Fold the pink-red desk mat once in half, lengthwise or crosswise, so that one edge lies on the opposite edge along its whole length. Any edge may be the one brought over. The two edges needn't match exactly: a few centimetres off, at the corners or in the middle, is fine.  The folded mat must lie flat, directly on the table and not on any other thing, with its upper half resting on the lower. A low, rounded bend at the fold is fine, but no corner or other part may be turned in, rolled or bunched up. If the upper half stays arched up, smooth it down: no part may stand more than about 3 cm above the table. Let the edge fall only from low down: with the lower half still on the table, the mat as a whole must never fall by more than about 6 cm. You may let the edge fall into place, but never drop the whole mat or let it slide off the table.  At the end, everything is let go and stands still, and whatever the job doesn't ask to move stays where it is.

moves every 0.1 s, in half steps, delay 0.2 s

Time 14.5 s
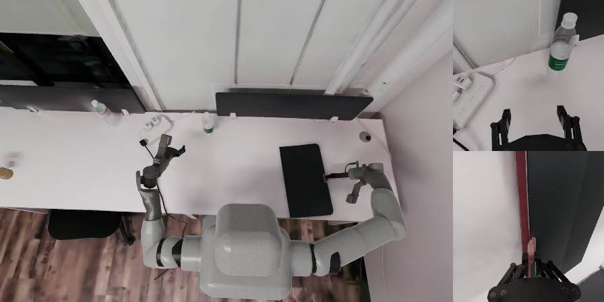C570 R633819330453587512412453494009e634715265 L437779365525557578595500469072e424767239

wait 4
R504498499501500502540
R506494500501500502540
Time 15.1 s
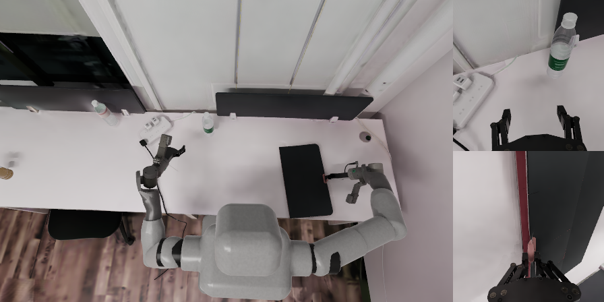C570 R632819330452587512412453494009e634715265 L437779365525557578595500469072e424767239

R519478501499500498540
R524460506500500500534
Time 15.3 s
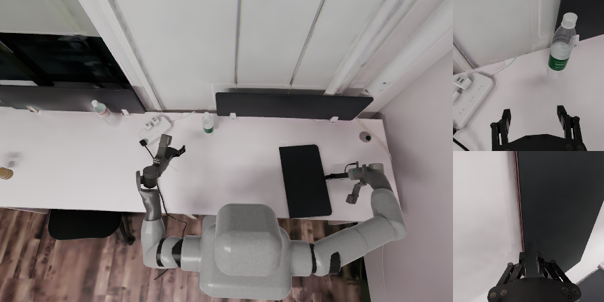C570 R633819329451587512413452495027e634715265 L437779365525557578595500469072e424767239

R531436508502500499521
R535424507503500497510
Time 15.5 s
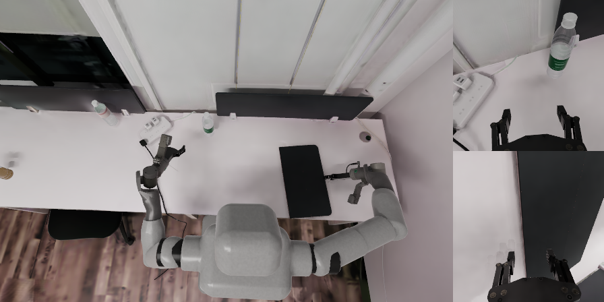C570 R634816329451587511413451495056e634714264 L437779365525557578595500469072e424767239

R525432510
R515446509
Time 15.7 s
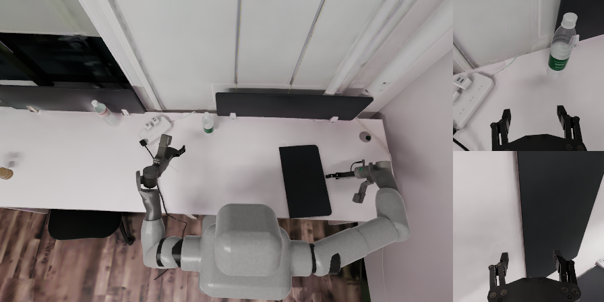C570 R637810329451587510413452495071e635711263 L437779365525557578595500469072e424767239

R508472506
R506490507
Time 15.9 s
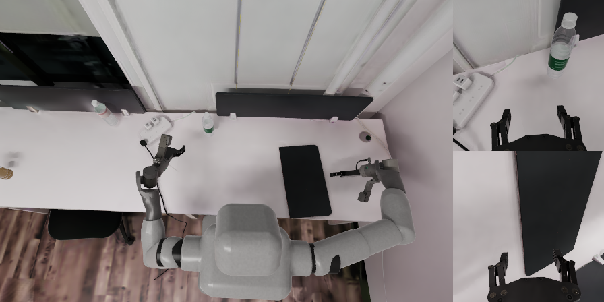C570 R639804329452587511412452494071e636708262 L437779365525557578595500469072e424767239

R503498503
R501498504
